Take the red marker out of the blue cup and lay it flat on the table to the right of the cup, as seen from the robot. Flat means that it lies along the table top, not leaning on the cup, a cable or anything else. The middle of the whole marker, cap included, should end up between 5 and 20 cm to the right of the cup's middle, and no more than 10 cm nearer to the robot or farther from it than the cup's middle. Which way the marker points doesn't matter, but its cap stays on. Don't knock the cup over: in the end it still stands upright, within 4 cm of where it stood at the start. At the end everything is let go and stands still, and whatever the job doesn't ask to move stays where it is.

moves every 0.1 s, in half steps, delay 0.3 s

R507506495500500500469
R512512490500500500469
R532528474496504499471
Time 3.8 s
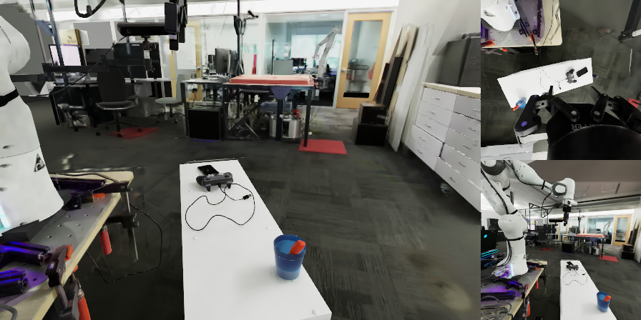C521 R462493444489596524500476597088e363415373

R553542460495510497482
R567554448489516496492
R573560443485522495500
R568556446482526496500
R565554450480530496500
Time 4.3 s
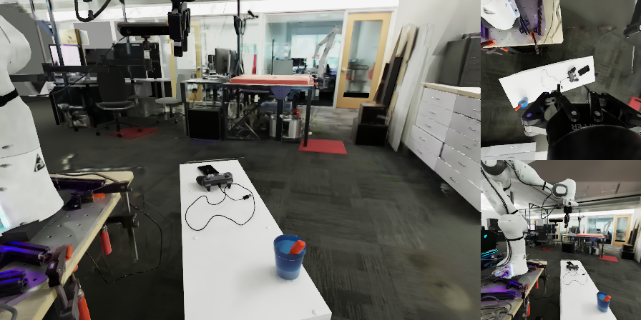C521 R467498440490597522504478597056e366414374

R565554450479532494500
R562550455479530494500
R562554453479532494500
R565556452479532494500
R560552453479530494500
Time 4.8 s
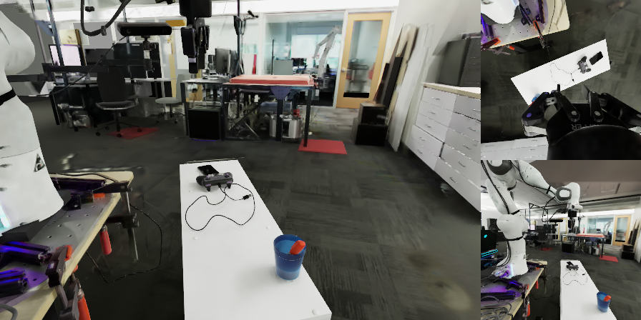C521 R478507431495599515519487597056e372413378

R563554451479532494500
R565556452479532494500
R562552455481532494500
R564552456481532494500
R568552456481532494500
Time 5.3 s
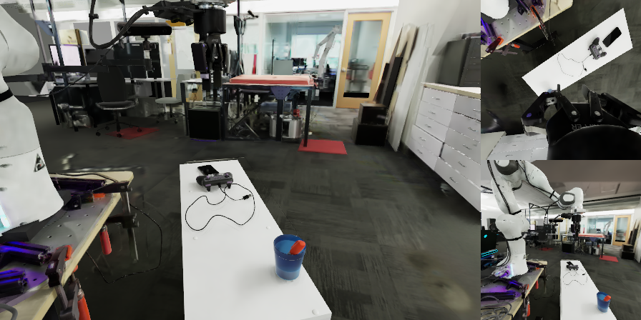C521 R488517421500600503537498593056e381412382

R567548460481530494500
R569550459480532496500
R571554459480532496500
R571550461483530495500
R573554462483532495500
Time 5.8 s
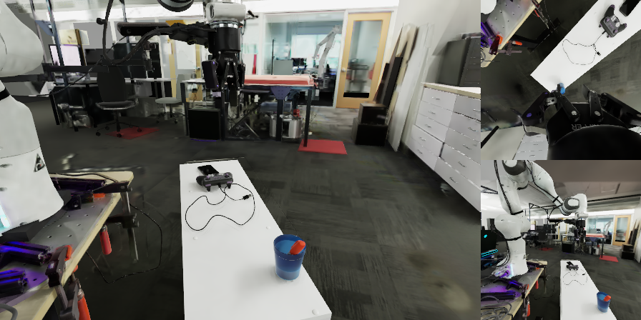C521 R497527412503599490555507583056e392412384

R573556460483532495500
R569554463483530495500
R571558461483532495500
R571560459483532495500
R567556458483532495500
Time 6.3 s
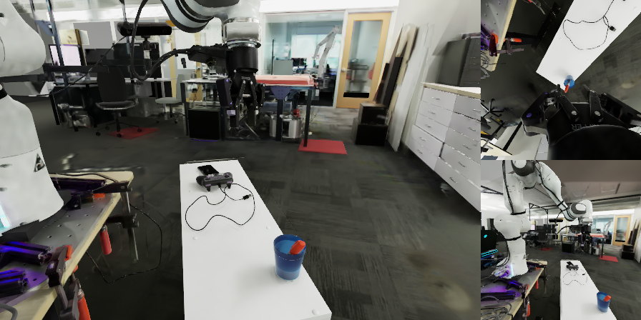C521 R507537403502597477570515570056e408414383

R566558454480532496500
R567558450478534496500
R562554453478532496500
R564558454478532496500
R562560453478534498500
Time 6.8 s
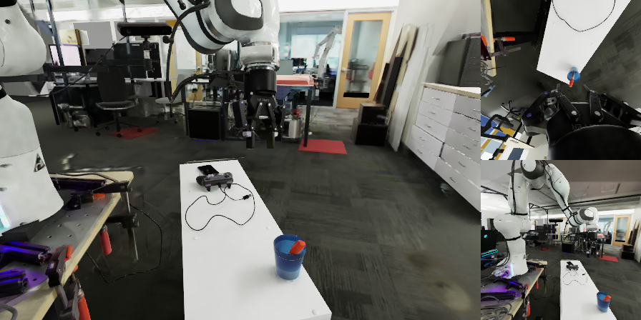C521 R517548395501595467582518554056e424419381

R560556457478532498500
R560560455476532497500
R562564453475532495500
R558560456476530495500
R556564454476530495500
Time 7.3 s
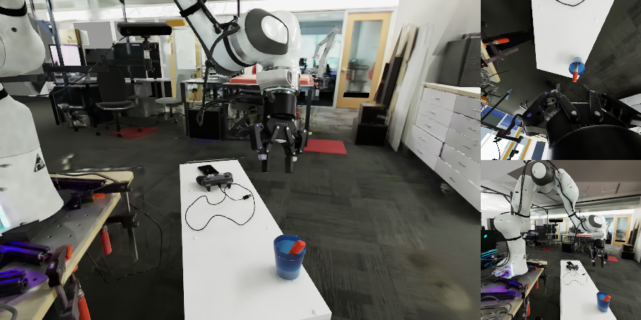C521 R526559386495591458592520534056e439428381

R554564456476530495500
R549552461478526496500
R541548467480520496500
R536542473482516496500
R529534475484512499500
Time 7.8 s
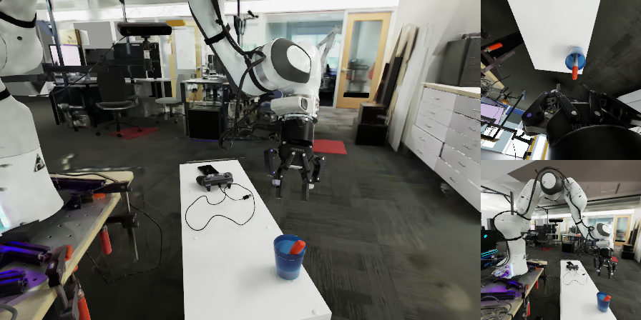C521 R533572378489586450597521514056e451440383

R525528478488510500500
R520520480490506500500
R518516483490504498500
R515508487492504498500
R513506488492502498500
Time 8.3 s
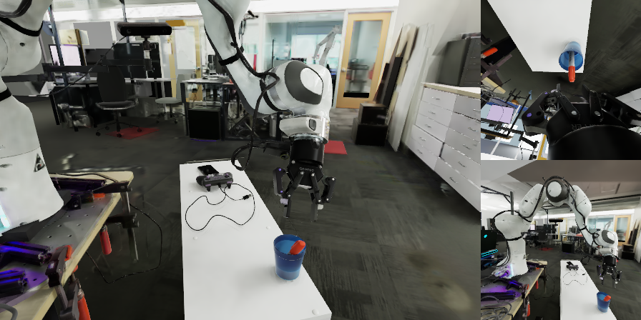C521 R537581373485583446598520503056e458450384

R510506490492502498500
R510506490492500498500
R510506490492500498500
R510506492494500499500
R512502492494500499500
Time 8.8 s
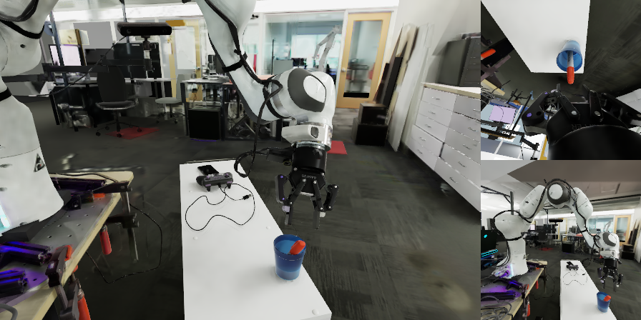C521 R538584372484582445598520501056e459452384

R511500494
R511498494
R511496496
R511496496
R511494496
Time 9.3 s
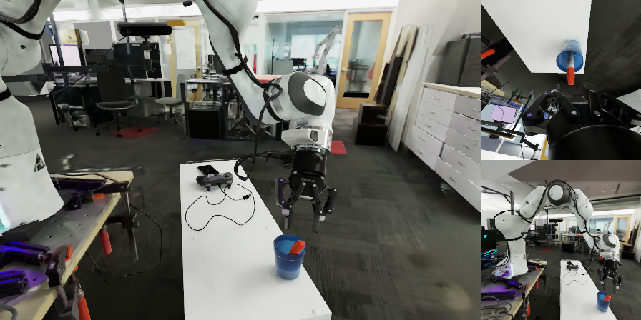C521 R537585371483582445598520501056e460453384

R509496496
R507498497
hold
hold
hold
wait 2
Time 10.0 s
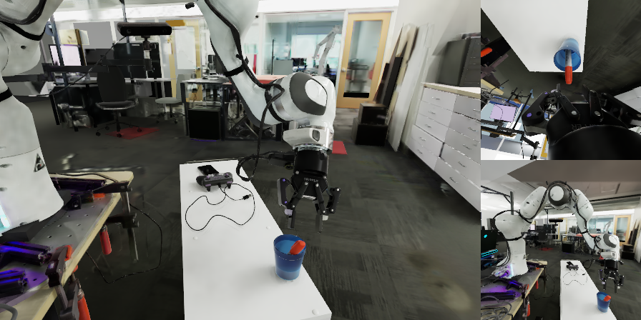C521 R539585371484581443598519501056e460454385

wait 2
R496506499
R494514499
R491528494500498500500
R489536492498496500500
R491538492
R493536495
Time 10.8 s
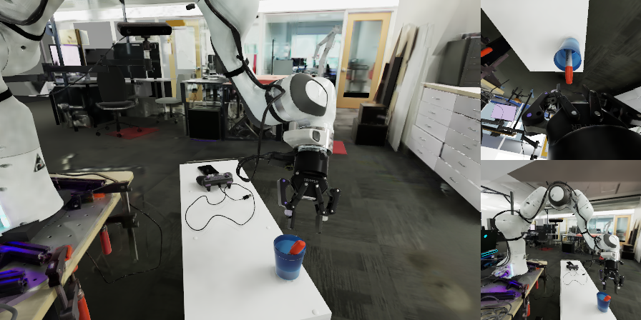C521 R539585370484580443598520500056e461455385

R496532497503496496500
R498528498503496496500
R500520500503496496500
R498520502503496496500
R498520502505496497500
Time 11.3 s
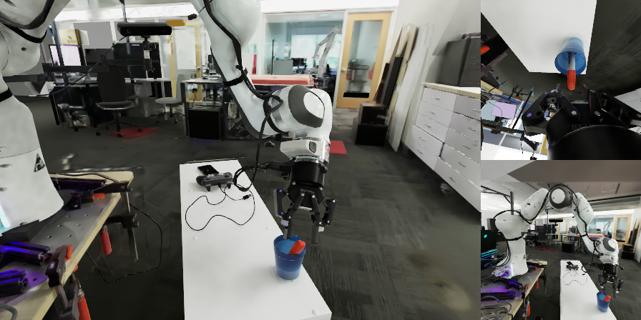C521 R537591368484579441598521501056e462458386

R500518502505498497500
R498516500505498497500
R498516500505498497500
R500514502505498497500
R499512504505498497500
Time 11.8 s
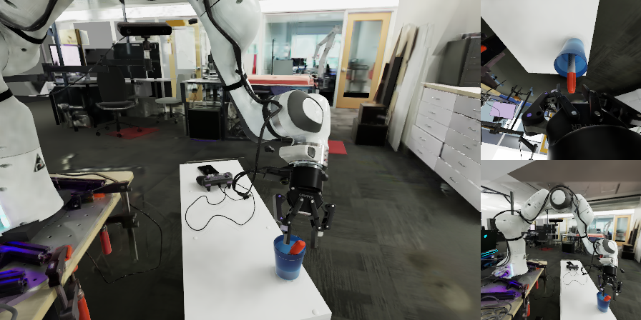C521 R537593367484579440598521502056e463459386

R499510504505498497500
R501508504505498497500
R501508504505498497500
R497506504
R496504501
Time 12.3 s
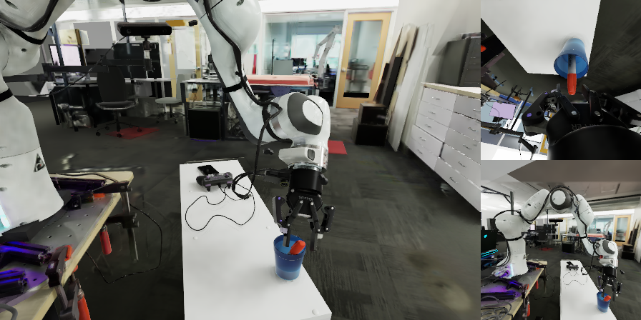C521 R536594367484579440598521502056e463459386

R496500499
R498496500
R498494500
R498494500
R498494500
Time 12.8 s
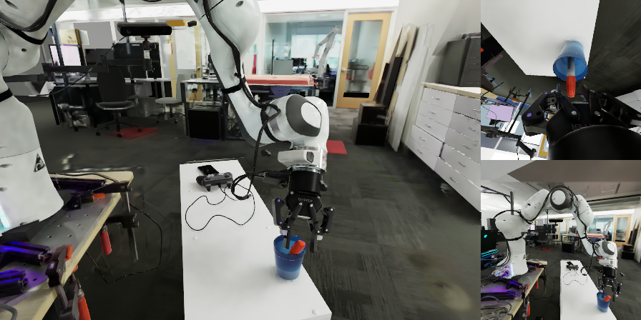C521 R537596368486580442598520503056e463459386

R498494500
R498494500
R498496500
hold
hold
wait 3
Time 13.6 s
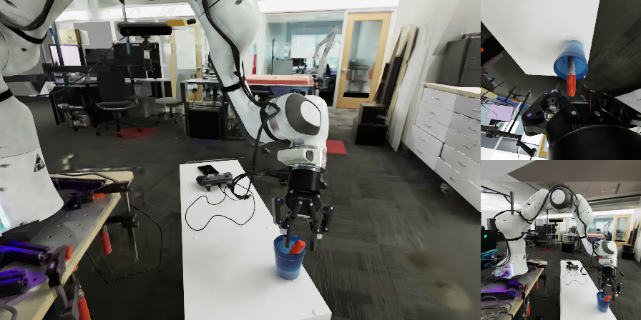C521 R536595368486580442598520503056e463459385

hold
R502500500500500498460
R502500500500500498460
R500500500500500500460
R500500500500500500460
R500500500500500500467
R500500500500500500477
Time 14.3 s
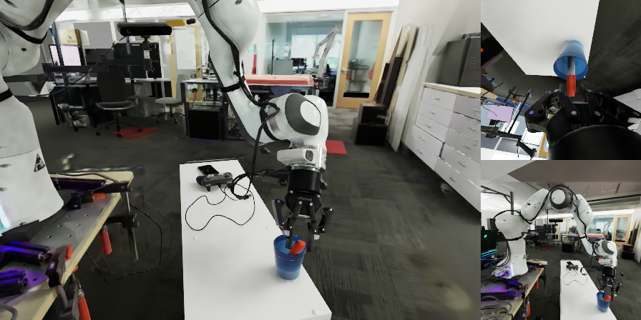C521 R536595368486580442598519503033e463459385

R500500500500500500481
R500500500500500500481
R500500500500500500481
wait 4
R501488496
R504476493
R509456485509490506490
R512442480516480511490
R515432474527472518490
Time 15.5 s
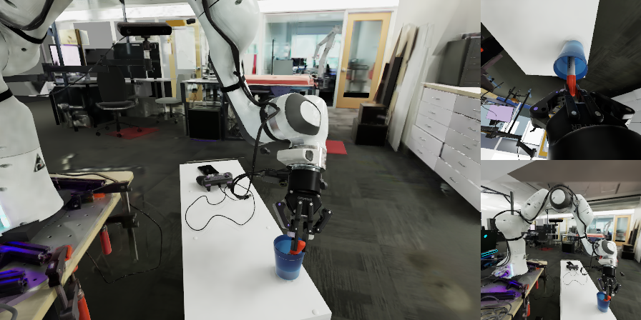C521 R537595368486580442598519503019e462458385

R515430474533468521490
R512440480535468521490
R511450486533470521490
R509464494527476518490
R508476502524480515490
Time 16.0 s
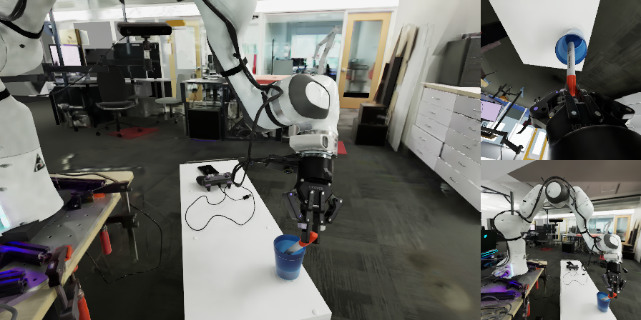C521 R541585362489585448595524518019e459451380

R507484505520484512490
R509488508518486510490
R509490506515490509490
R511490504513492507490
R511492506509496506490
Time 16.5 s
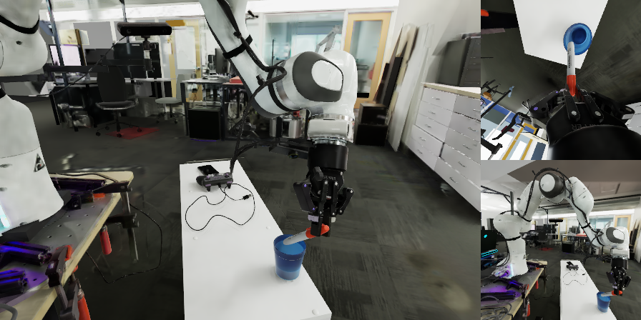C521 R543578358488590457590528534019e456447373

R513492509509498506490
R510496510507498505490
R508498510507498505490
R506500509507500505490
R504500509507500505490
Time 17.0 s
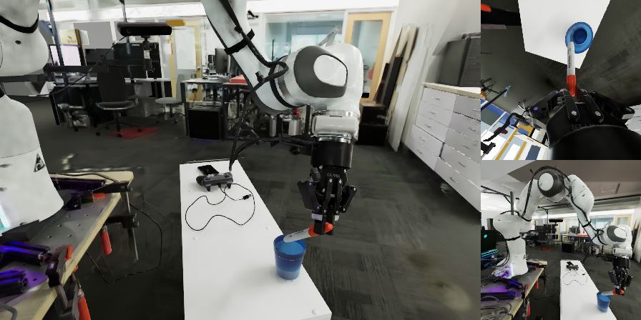C521 R544576357488591460588528538019e456446371

R504500511507500505490
R504500511505500505490
R505500507
R501502504
R502504502
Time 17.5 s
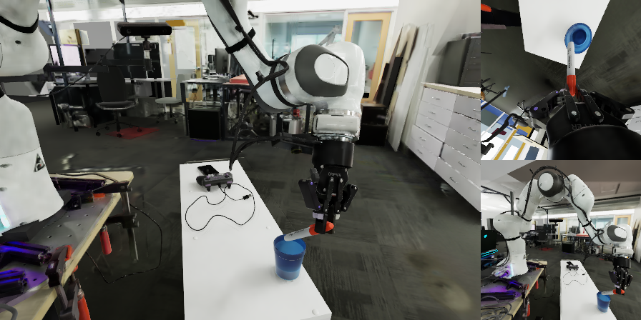C521 R545576358488591461588528539019e456446371

R502506500
R502508500
R500506498
hold
hold
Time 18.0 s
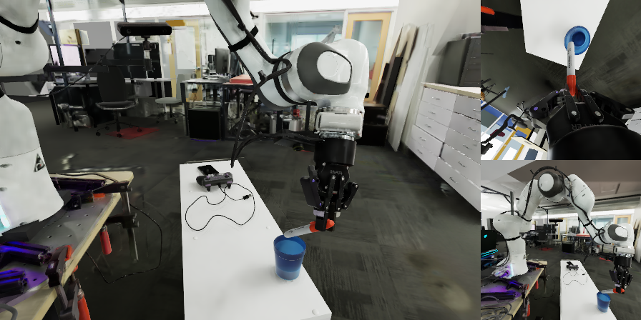C521 R545575359487592462587529539019e456446371

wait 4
R493496493502498500490
R487494485
R477498473509492504490
R466502465515486507490
R462520468524478511490
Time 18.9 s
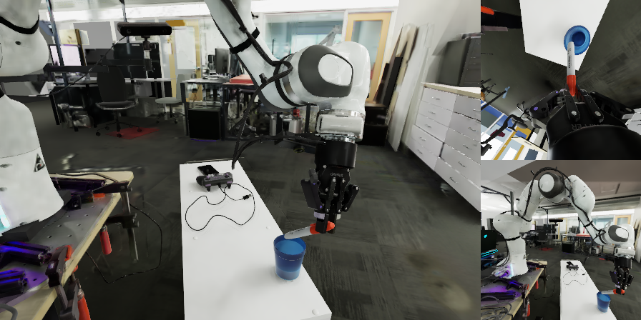C521 R545576358486592462587529539019e457447370

R462536474530472512490
R468552487534468513490
R478566500536466511490
R486576509538466514490
R493584515538466514490
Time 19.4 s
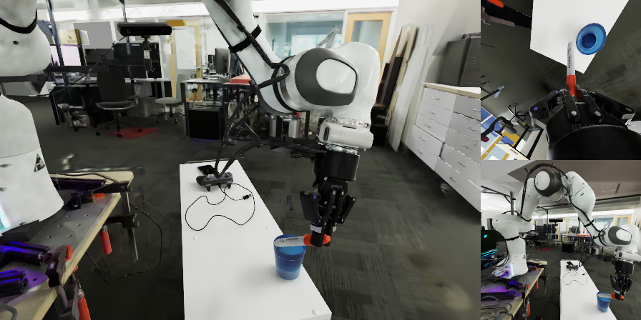C521 R541579352482594471580531551019e456447364

R503586515538466514490
R511586515538468514490
R514584511538468514490
R512584511538468516490
R513582509537468518490
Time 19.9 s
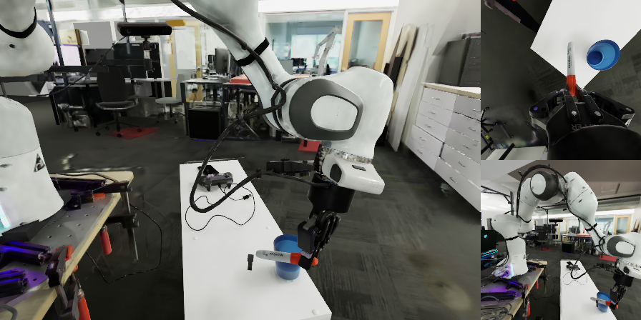C521 R536593352475596490561524575019e458456355

R513582509537468518490
R515576509534472515490
R515570507530476512490
R515550505519484508490
R515542505515488507490
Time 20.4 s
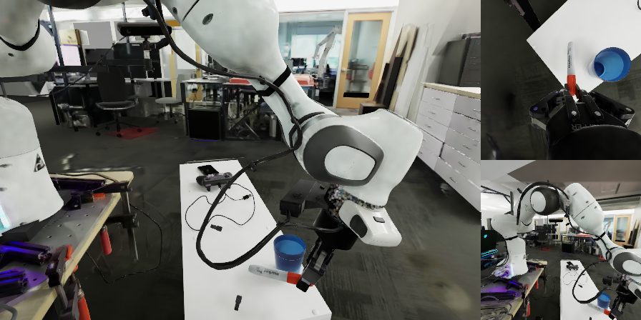C521 R536605353466594504543512589019e462469349

R513536505511490504490
R513528505509492504490
R511528504505496503490
R509526504
R509526504502498502490
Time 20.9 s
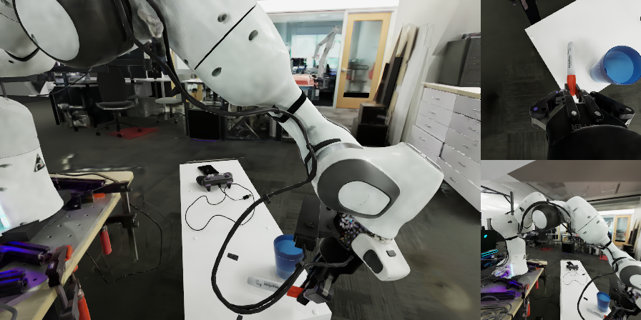C521 R536613354459591512533502594019e465483348

R507522504
R507520505
R507520505
R507518505
R505518503
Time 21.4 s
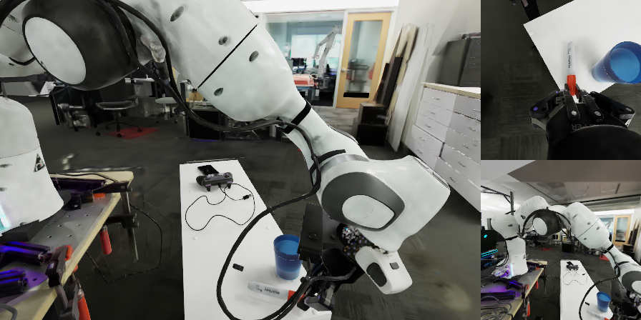C521 R537616353458590514531500595019e465488348

R505514503
R506512501
R506508501
R506506501
R504506501
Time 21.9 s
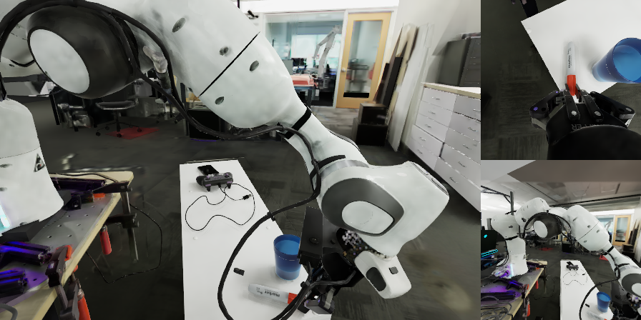C521 R537619354458589515531499595019e466491348

R504506503
R502506502
R502506498
R501504496
R501504496
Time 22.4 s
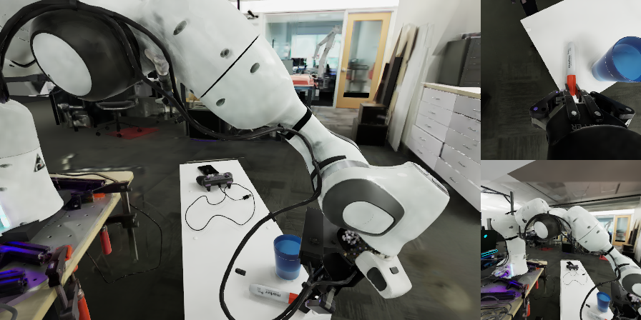C521 R537619354458590515531499595019e466491349

R499504496
R499502496500500498531
R498502498500500498531
R498494498500500498531
R498486498500500498529
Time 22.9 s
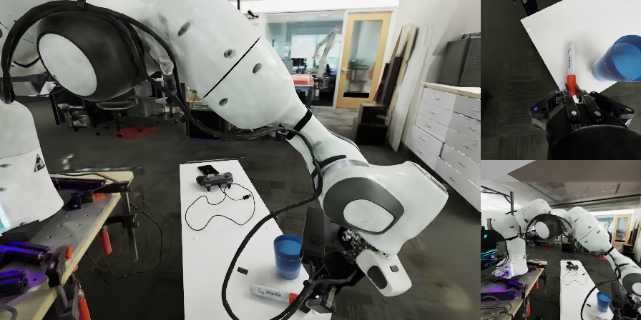C521 R538619354457590513531500595019e466492350

R504460499500500498519
R506432499500500498509
R511404498
R511384498
R502388500
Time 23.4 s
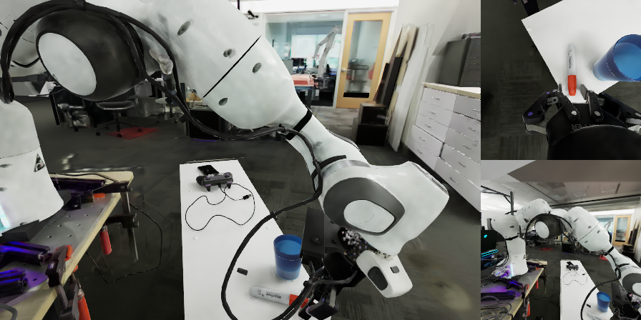C521 R538619354458590513531501595050e466491350

R498400502
R491424504
R486442507
R484458507
R484466509
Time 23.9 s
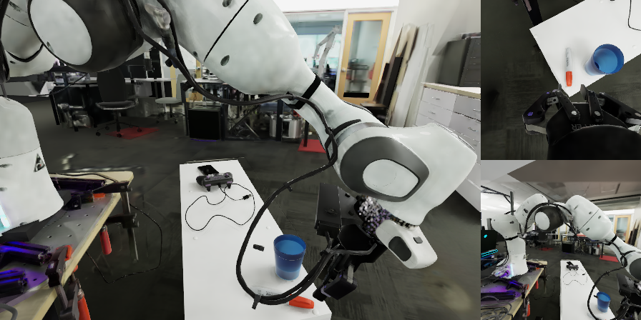C521 R543603352459591513532501595050e466483350

R484472509
R484474509
R484476509
R484478509
R484480507
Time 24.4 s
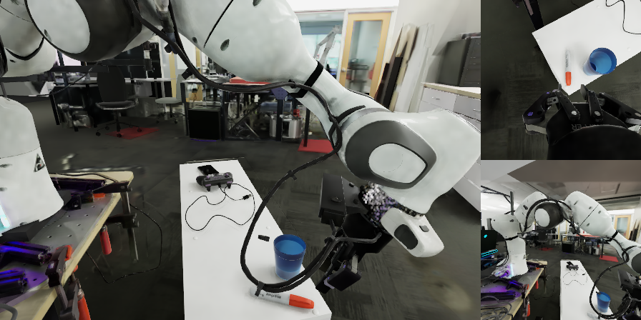C521 R544599352459590512532501595050e465480350

R487486504
R490492500
R494500499
R498504500
R502506500
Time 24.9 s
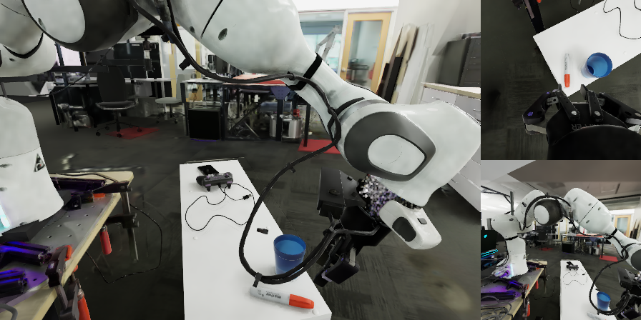C521 R542596353458590513531501595050e465478350

R504504501
R506504501
R506504501
R506504499
R506504499
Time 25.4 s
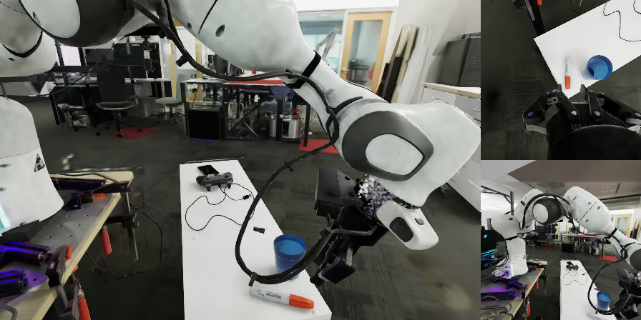C521 R541596353458590513531500595050e464477349

R506504499
R506504499
R506504499
R506504499
R504504499
R504504501
R504502501
R502502500
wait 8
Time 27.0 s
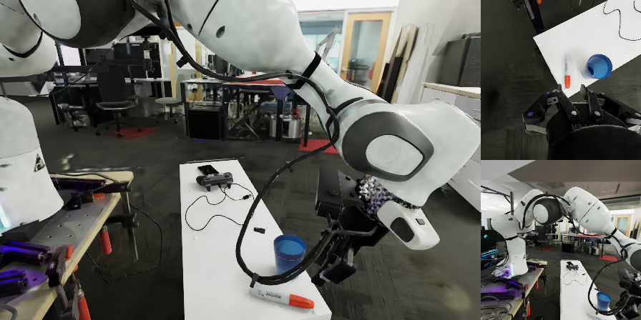C521 R542596353458590513531500595050e464477349

hold
hold
hold
hold
hold
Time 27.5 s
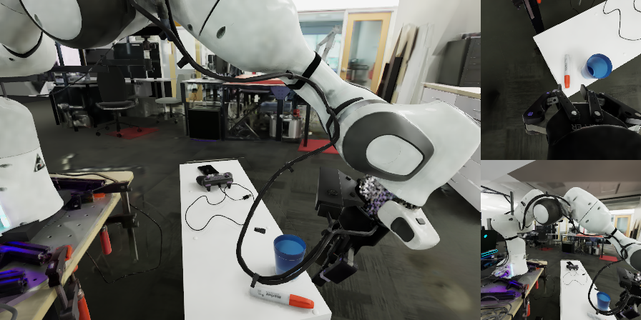C521 R542596353458590513531500595050e465477349

done
